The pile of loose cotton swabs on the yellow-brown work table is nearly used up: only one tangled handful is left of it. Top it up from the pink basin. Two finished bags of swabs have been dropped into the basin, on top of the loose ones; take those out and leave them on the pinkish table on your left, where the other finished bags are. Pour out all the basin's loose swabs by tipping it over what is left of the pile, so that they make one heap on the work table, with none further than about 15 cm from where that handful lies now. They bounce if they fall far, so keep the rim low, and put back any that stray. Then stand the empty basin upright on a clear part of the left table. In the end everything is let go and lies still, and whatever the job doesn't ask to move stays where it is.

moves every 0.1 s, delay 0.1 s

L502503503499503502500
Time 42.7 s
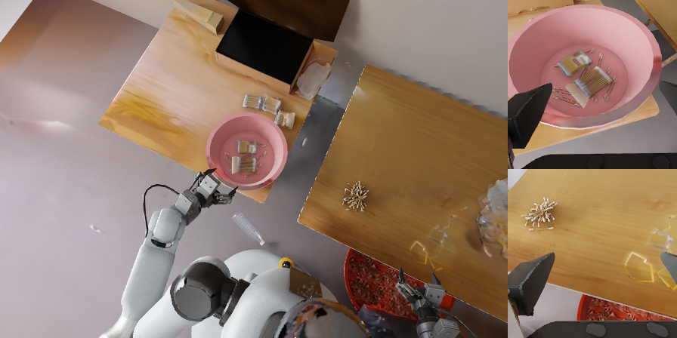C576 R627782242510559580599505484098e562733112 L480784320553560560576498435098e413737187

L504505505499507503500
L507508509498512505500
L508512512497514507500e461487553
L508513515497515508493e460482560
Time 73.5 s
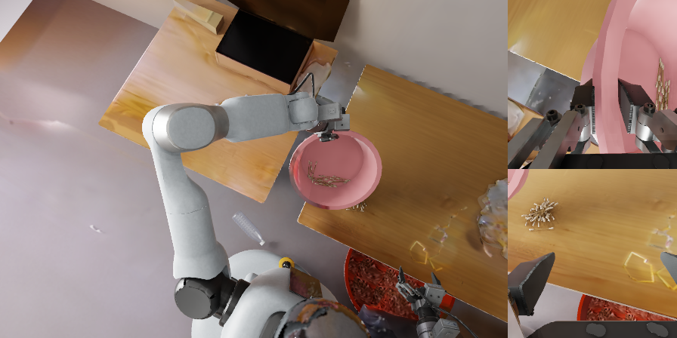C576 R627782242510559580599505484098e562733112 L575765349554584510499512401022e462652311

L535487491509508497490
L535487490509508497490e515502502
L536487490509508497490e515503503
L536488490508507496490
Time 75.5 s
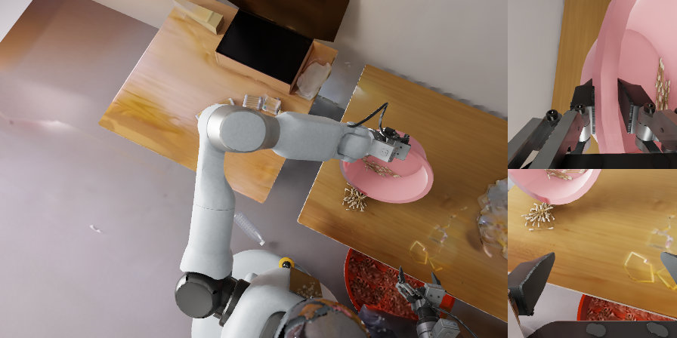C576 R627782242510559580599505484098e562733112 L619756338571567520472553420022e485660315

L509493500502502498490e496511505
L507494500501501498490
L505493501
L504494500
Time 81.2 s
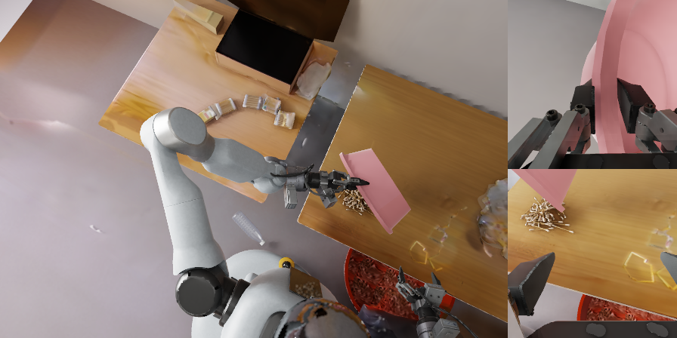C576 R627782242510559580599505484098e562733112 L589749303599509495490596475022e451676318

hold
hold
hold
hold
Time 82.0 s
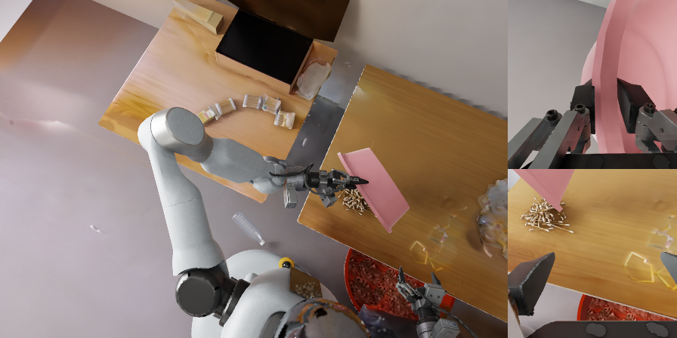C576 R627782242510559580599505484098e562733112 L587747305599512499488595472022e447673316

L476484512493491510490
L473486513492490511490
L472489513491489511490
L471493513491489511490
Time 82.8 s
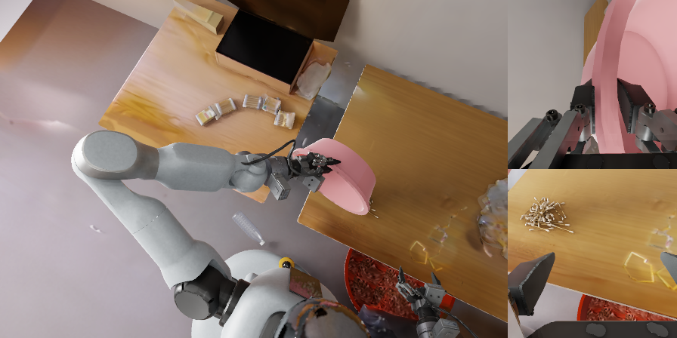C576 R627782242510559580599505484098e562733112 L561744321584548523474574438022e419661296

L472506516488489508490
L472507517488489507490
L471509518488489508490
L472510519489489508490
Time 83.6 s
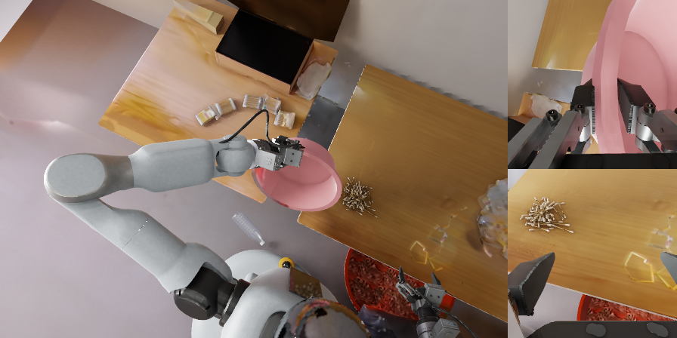C576 R627782242510559580599505484098e562733112 L538754334564573525486543411022e409663287

L472512519487488503490
L472513519486488503490
L472513519486489503490
L472514519486489503490
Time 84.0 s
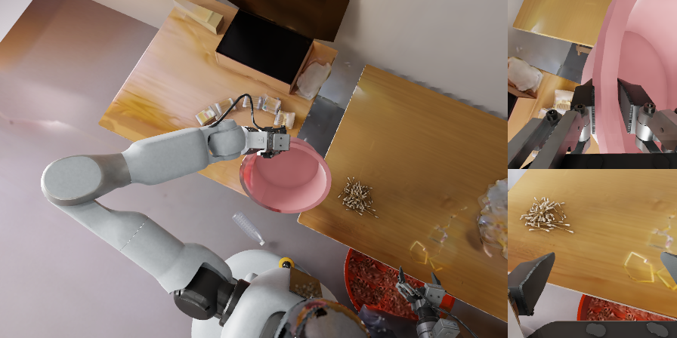C576 R627782242510559580599505484098e562733112 L525761341555581518502521402022e408664286

L472515519486488502490
L472517518487489501490
L473518517487489501490
L473520516486489500490
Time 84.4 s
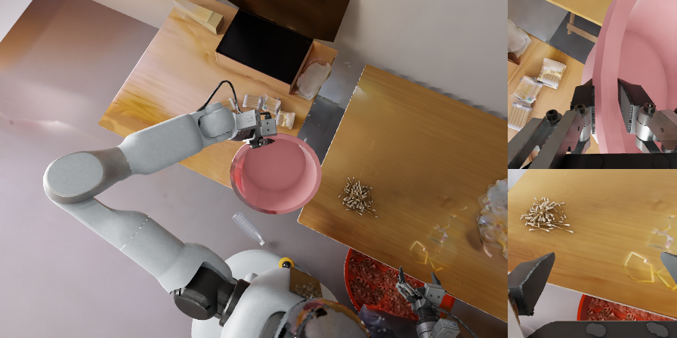C576 R627782242510559580599505484098e562733112 L514768348552585511518501402022e408665287

L474519517487490499490
L473521517487490499490e508499509
L474520516487490499490e510498511
L474520517488490499490
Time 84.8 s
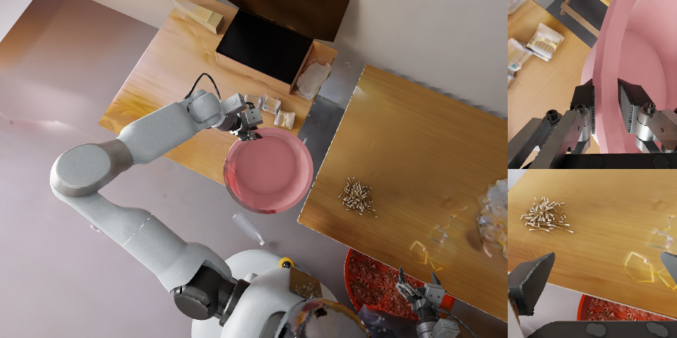C576 R627782242510559580599505484098e562733112 L505775353552586503530485406022e411667290

L475521517488490498490
L476521516488490497490
L477521516488490497490
L477522516489490497490
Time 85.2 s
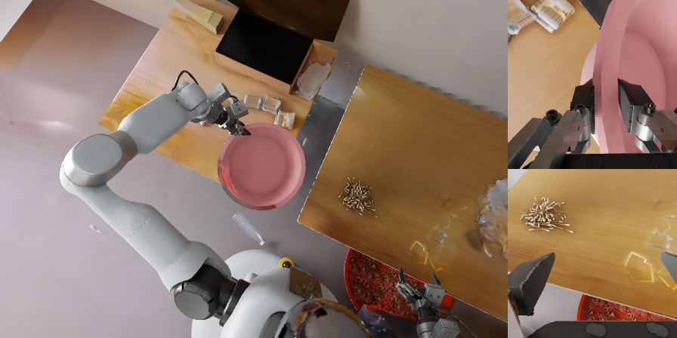C576 R627782242510559580599505484098e562733112 L494786359555583495544465417022e415671297

L477522516490491496490
L477522516489491495490
L477522516489490496490
L477522517491490496490
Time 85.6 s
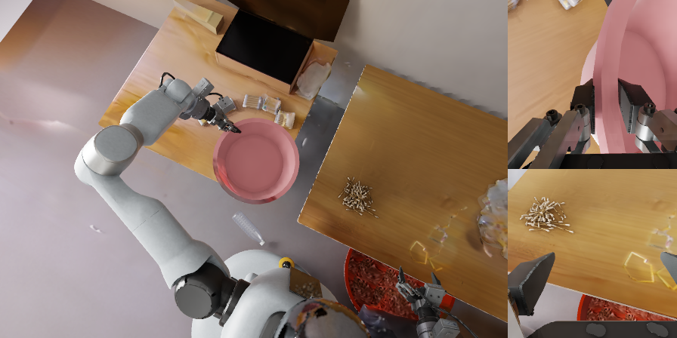C576 R627782242510559580599505484098e562733112 L486794364561579490551452429022e419677302

L477522516491491496490
L477523516493491497490
L479520515496492498490
L486512509498495498490
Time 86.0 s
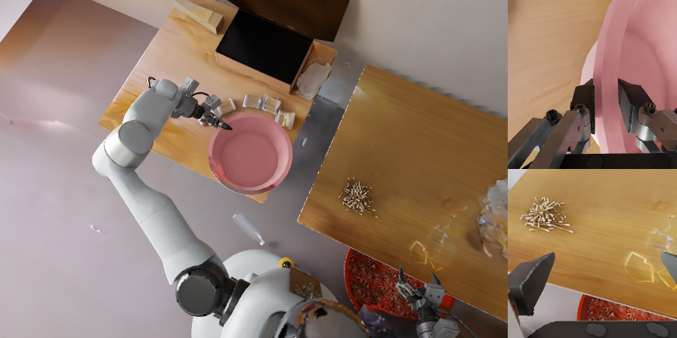C576 R627782242510559580599505484098e562733112 L477804369565575490558443442022e423685307

L492510507499496498490
L495509507499497498490
L494510505499497499490
L496507505499497498490
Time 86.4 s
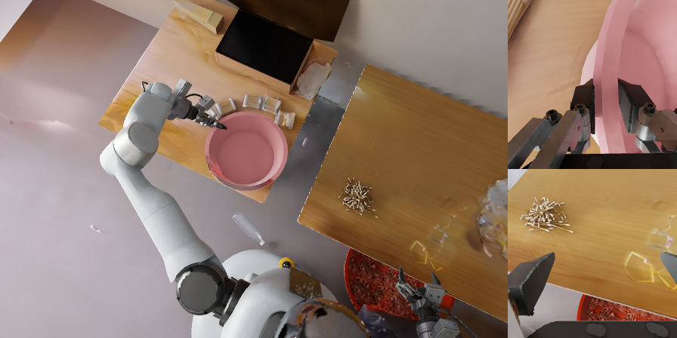C576 R627782242510559580599505484098e562733112 L472810372566575493561441446022e425691309

L499503503
L501502501
L503502501
L504503500
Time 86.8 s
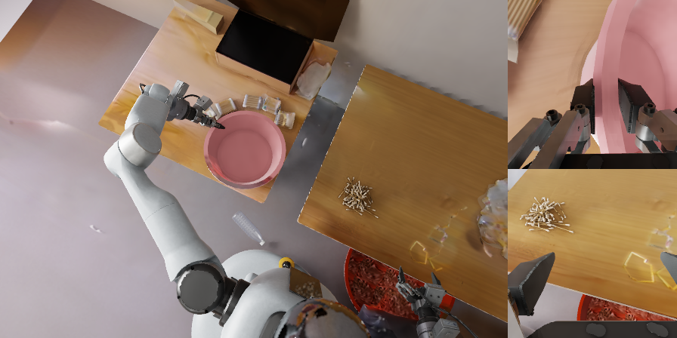C576 R627782242510559580599505484098e562733112 L472812373566575494561441447022e426694309

L503503500
L503502500
L502503499
L502503499
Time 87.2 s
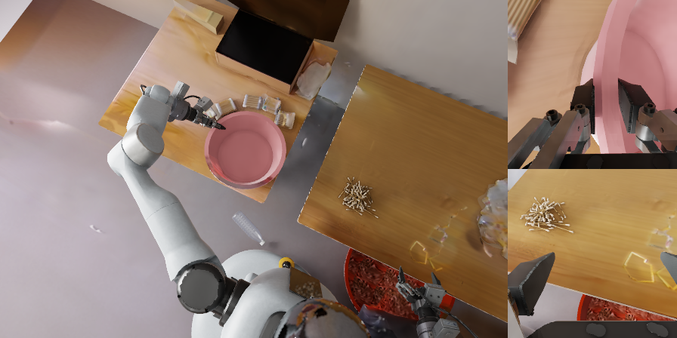C576 R627782242510559580599505484098e562733112 L472813373567574494560441447022e427695310

L501502499
hold
hold
hold
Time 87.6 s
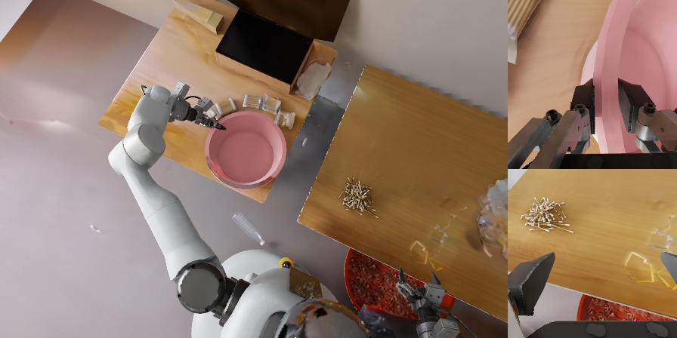C576 R627782242510559580599505484098e562733112 L472814373567574494560441447024e427696310

L501500499500500500534
L501500499500500500534
L501499499500500500528
L500500499500500500510
hold
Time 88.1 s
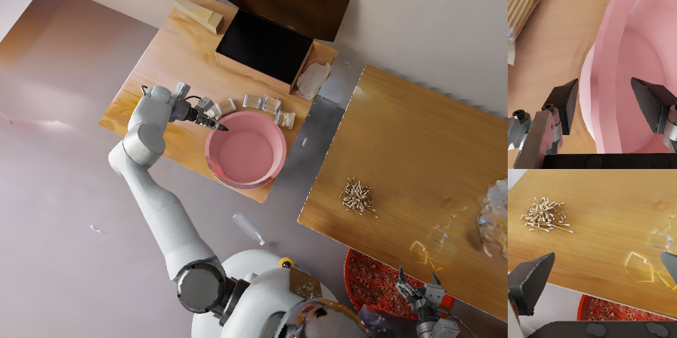C576 R627782242510559580599505484098e562733112 L473814373567574494560441447054e427695310

hold
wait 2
L492492501
L485484501
L477469503
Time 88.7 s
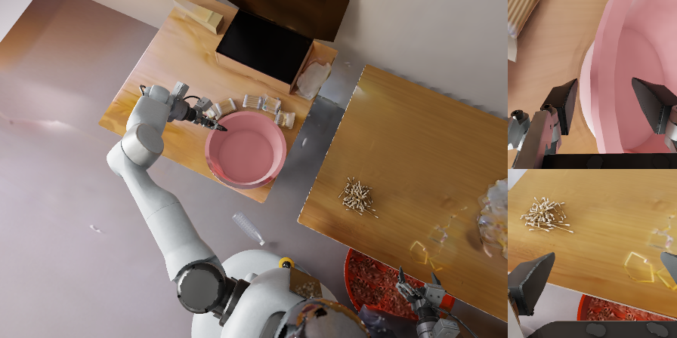C576 R627782242510559580599505484098e562733112 L469811373567574494560441447054e425693308

L474459503
L479451504
L485449502
L495469501
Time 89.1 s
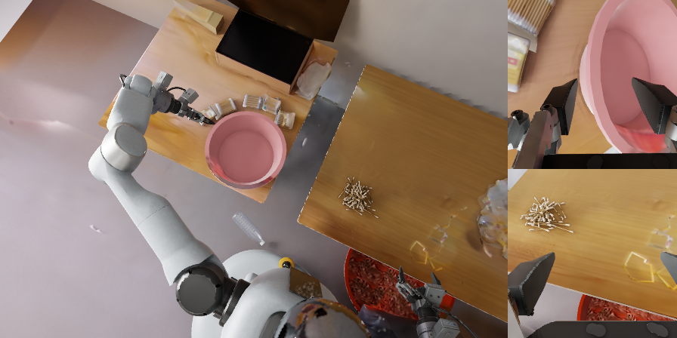C576 R627782242510559580599505484098e562733112 L460792373567574493561441447054e419686304

L501490501
L501500498
hold
hold
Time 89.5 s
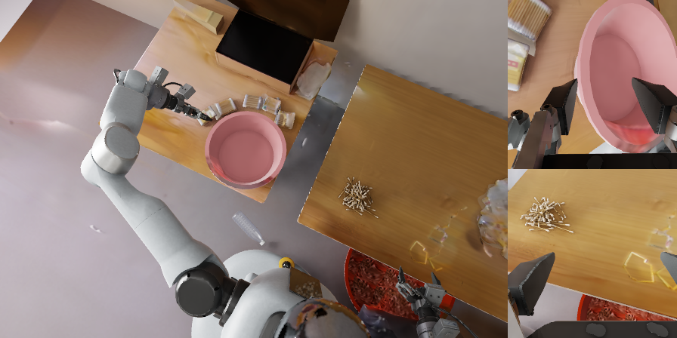C576 R627782242510559580599505484098e562733112 L460790374567574494560441447054e417683302

hold
hold
hold
hold
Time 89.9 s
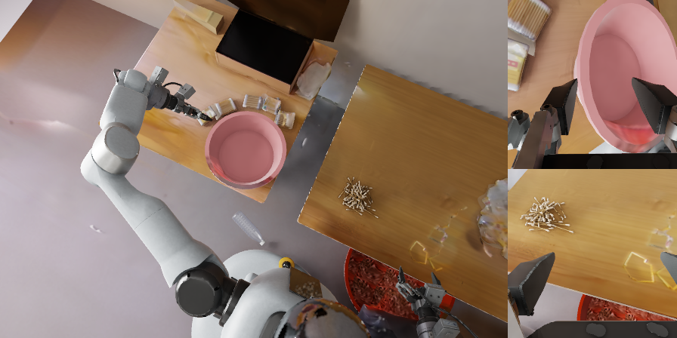C576 R627782242510559580599505484098e562733112 L460790374567574494560441447054e417683302

hold
hold
hold
hold
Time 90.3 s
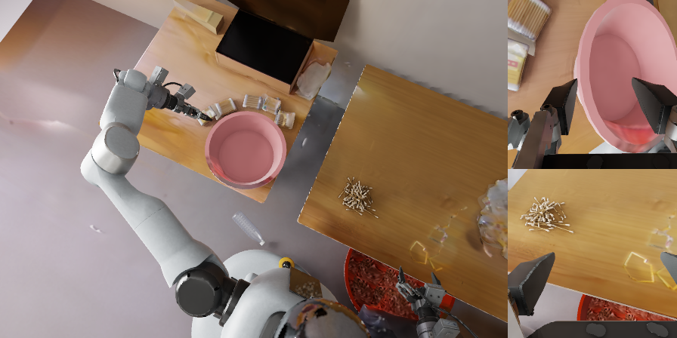C576 R627782242510559580599505484098e562733112 L460790374567574494560441447054e417683302

hold
hold
hold
hold
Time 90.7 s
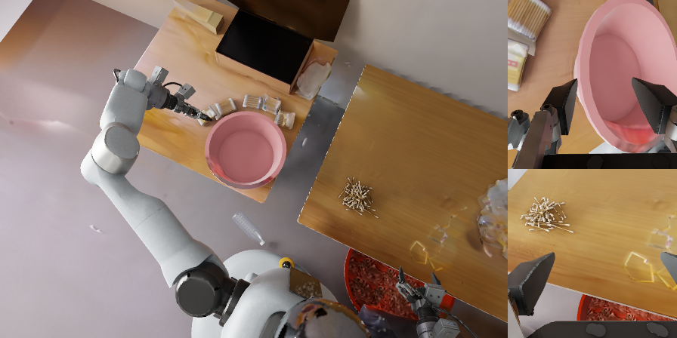C576 R627782242510559580599505484098e562733112 L460790374567574494560441447054e417683302

done
